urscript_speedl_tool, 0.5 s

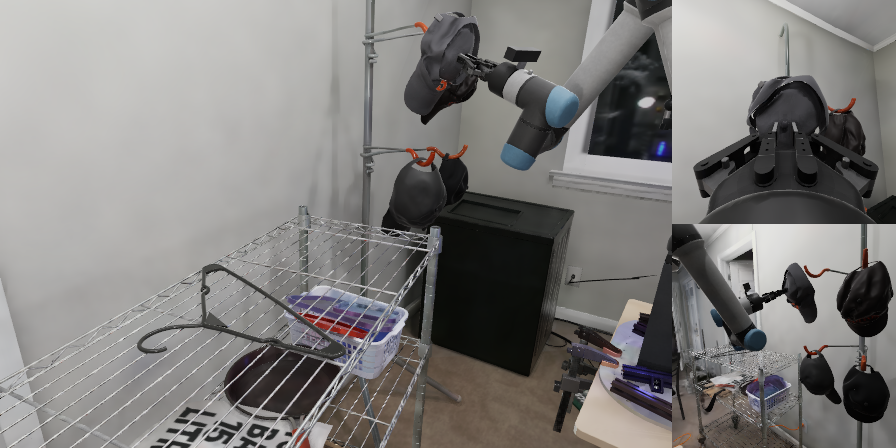R 327 1 1214, -53 -34 78, 83 0 56, 19. Camera 406, 0 34 94, 100 0 0

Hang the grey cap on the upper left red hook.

speedl(in_tool([0.000, 0.002, 0.057, 0.00, 0.00, 0.00]), a=5)
rq_move(254)
